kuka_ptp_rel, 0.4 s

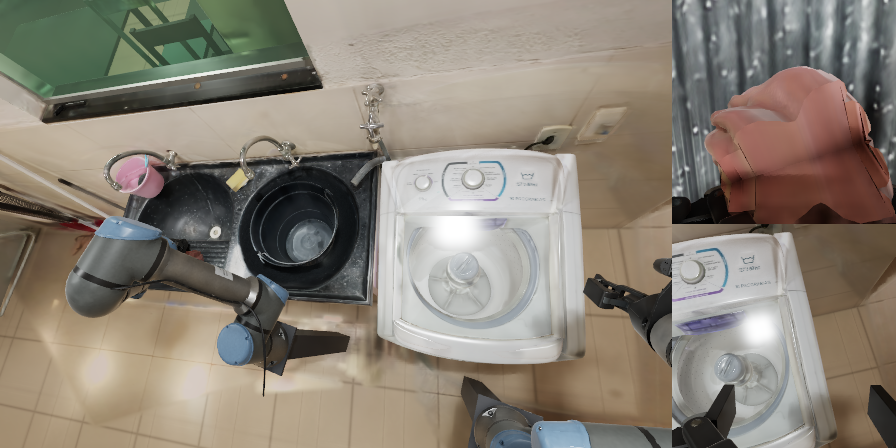R joints -72 -53 -112 -76 83 15, 369 -434 437, 50 2 -87, 0 -100 -2, 87. L joints -9 -117 -116 -40 99 156, 170 866 -29, -17 -4 -98, -96 -23 17, 72. Camera 192 -156 1120, 23 35 -91, 30 -91 -28

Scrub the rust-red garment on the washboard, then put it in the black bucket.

R: GRIP(87.6)
L: PTP_REL {A1 0.75, A2 0.61, A3 -0.65, A4 0.18, A5 0.04, A6 0.76}
L: GRIP(32.5)
